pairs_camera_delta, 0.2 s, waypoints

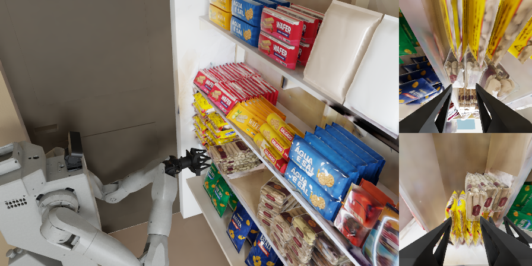R 24 118 1643, 87 -27 41, -1 83 56, 56. L 52 162 1773, 100 -2 3, 0 -83 -56, 46. Camera 1185, 0 -83 -56

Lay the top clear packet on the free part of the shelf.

R: position x=+2 y=+9 z=+7 rotation rx=+0.3 ry=+0.3 rz=-0.4 grip=+34 | L: position x=-1 y=-1 z=+1 rotation rx=+0.3 ry=-0.4 rz=+0.3 grip=+1
